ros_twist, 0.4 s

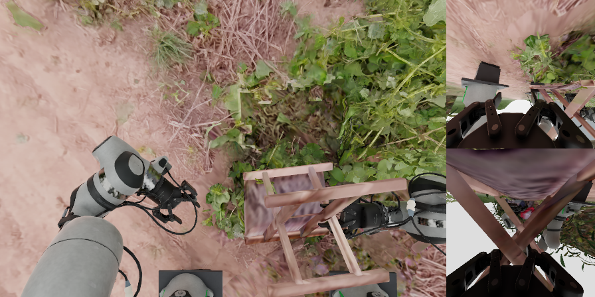R 307 -129 293, 4 98 18, -99 6 -12, 55. L 295 277 220, -63 -57 -53, 66 -75 1, 76. Camera 487 145 1055, 3 3 -100, -1 -100 -3

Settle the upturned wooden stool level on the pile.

right_twist: {linear: {x: 0.000, y: 0.000, z: -0.001}, angular: {x: 0.00, y: 0.00, z: 0.00}}
right_gripper: {position: 0.015}
left_twist: {linear: {x: 0.000, y: 0.000, z: 0.000}, angular: {x: 0.00, y: 0.00, z: 0.00}}
left_gripper: {position: 0.076}
